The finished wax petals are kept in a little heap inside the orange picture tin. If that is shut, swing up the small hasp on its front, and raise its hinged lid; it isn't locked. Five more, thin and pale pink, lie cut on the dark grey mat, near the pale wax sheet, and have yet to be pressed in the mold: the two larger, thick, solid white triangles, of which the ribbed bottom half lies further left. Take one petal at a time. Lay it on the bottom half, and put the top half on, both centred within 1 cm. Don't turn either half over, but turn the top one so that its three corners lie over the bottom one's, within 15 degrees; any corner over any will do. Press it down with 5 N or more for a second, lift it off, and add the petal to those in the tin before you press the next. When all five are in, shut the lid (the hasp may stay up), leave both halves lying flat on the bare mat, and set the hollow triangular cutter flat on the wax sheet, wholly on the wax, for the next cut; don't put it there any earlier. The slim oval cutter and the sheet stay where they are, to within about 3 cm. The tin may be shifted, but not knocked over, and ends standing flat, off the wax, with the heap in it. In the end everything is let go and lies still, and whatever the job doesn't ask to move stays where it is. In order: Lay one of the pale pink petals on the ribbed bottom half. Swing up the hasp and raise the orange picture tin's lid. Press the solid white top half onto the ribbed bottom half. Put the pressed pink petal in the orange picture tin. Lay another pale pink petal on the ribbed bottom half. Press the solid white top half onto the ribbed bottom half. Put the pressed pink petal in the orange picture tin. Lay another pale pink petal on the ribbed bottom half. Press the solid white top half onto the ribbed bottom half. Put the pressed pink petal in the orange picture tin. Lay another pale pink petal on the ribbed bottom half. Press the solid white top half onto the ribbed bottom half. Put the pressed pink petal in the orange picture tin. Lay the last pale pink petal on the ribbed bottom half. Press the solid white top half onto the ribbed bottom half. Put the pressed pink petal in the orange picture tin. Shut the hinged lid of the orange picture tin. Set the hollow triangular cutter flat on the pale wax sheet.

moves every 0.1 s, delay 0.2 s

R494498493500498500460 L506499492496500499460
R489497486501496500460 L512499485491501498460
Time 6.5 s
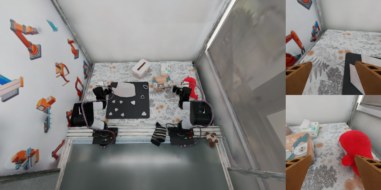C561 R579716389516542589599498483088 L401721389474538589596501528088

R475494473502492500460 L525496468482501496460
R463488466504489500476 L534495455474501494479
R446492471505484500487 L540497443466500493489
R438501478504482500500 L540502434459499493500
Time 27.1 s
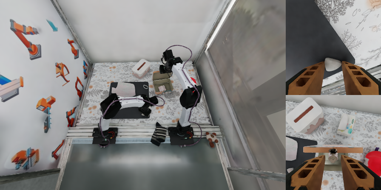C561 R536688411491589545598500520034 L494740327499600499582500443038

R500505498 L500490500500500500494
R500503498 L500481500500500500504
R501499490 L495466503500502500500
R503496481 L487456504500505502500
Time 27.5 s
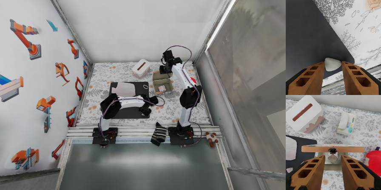C561 R536690410491590543598500520034 L496738328501600500582499443038

R504492466500507501500 L467459519499518503500
R504480457502513503500 L450464536499530502500
R498479459502530506500 L437474547499539503500
R494488464499544508500 L435481547499545503500
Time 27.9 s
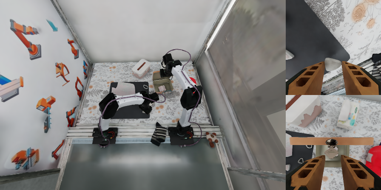C561 R538695402493592538599500517034 L492730335502600500575499434038

R494503466496555510500 L444490535499543504500
R499513463493562511500 L452496525499539504500
R502517463493566511500 L465499512498529503500
R503516464495567512500 L473502505498521503500
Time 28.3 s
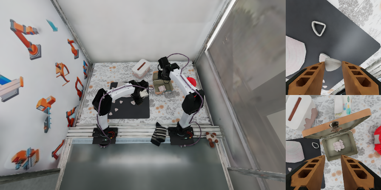C561 R533694392500593538594512469034 L474727355501600501547500412038

R505522473495564510500 L481502497498514502500
R506529481494561509500 L486501493498509502500
R508531493494554507500 L489500492498505502500
R508531500494548505500 L491499493499503502500
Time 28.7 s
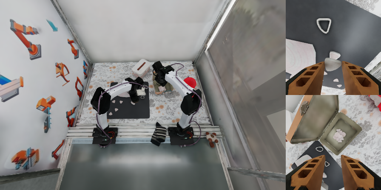C561 R532701387506595532560522423034 L470728357500600500535500406038

R508522502496538503500 L491499493
R507512503497529502500 L491499493
R507501500499519500500 L492498494
R508496498499512499500 L494496496
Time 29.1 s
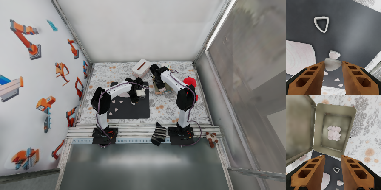C561 R531710387511596525532521407034 L469728356499600499533499406038

R508495495498507498500 L496495498
R508496494498505497500 L496497498
R508496494497504497500 L497500497
R508496494497503497500 L497501497
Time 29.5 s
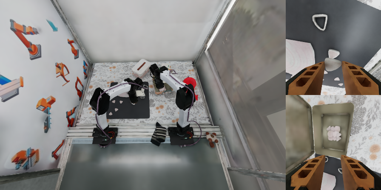C561 R531710388511596526524523406034 L468727356500600500533500405038

R508497495497503497500 L498501498
R508499495497502497500
R506501496498501497500
R504501497
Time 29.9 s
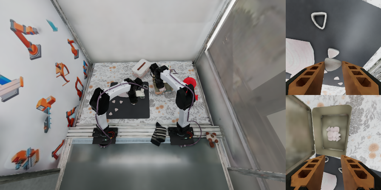C561 R533709387512596524521521405034 L468727355499600499533499405038

R502500499
hold
hold
hold
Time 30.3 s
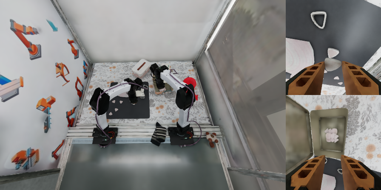C561 R534709386514596523521520404034 L468727355499600499533499405038

hold
L501509500
L501518500500499499500
L501524501
L505525505
L508520509503499497500
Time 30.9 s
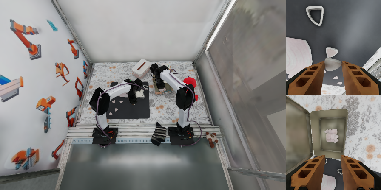C561 R534709386514596523521520404034 L466731353496600496533498406038

L509518510503499497500
L508517509502499498500
L507517508
L506515507
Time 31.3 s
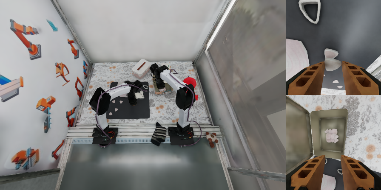C561 R534709386514596523521520404034 L466733354498600498533499406038

L506513506
L505512505
L505511505
L505511505
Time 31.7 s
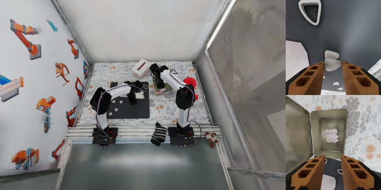C561 R534709386514596523521520404034 L467734354498600498533499406038

L504509504
L503506503
L502502502
hold
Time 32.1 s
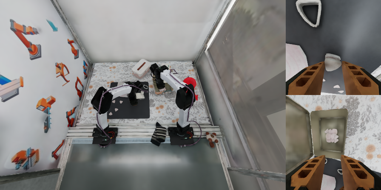C561 R534709386514596523521520404034 L467737355498600499533499406038

hold
hold
L500503499
L500505499
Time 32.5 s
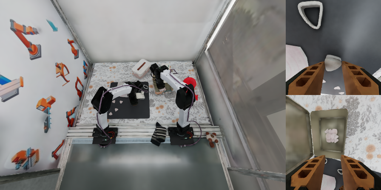C561 R534709387514596523521520404034 L468737355499600499533500406038

L497512496498499501500
L495518493497499502500
L494518493497499503500
L494517492496499503500
L494517492496499503500
L494517492496500503500
L494517492496500503500
L494517492496500503500
L494517492496499503500
L494517492496500503500
L494517492496499503500
L494517492496500503500
L494517492496500503500
L494517492496500503500
L494517492496500503500
L494517492496500503500
L494517492496500503500
L494517492496500503500
L496506495498500502500
L498496498499499500500
L498486498
L499477499
L501469497
L503462496
L515468484
L526476471
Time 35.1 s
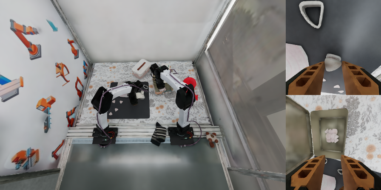C561 R534709387514596523521520404034 L468734356498600498535499406038

L534484460
L538487457
L529497467
L520506477
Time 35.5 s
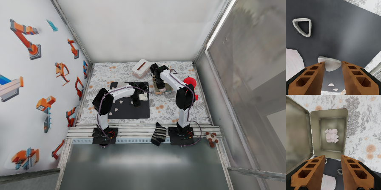C561 R534709387514596523521520404034 L477733346498600498532499405038

L511512488501497499500
L506517494
L505515497
L506512498
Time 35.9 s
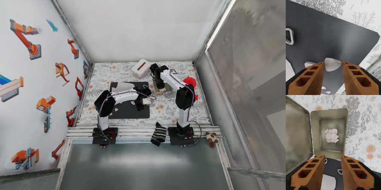C561 R534709387514596523521520404034 L481737341498600498535499406038

L506506498
L506502498
L505500497
L504500497
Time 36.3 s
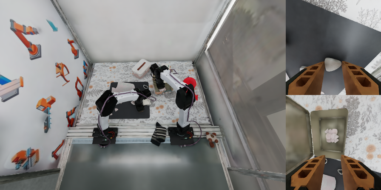C561 R534709387514596523521520404034 L481739341498600499535500406038

L504500496
L503500496
L503500496
L502500498
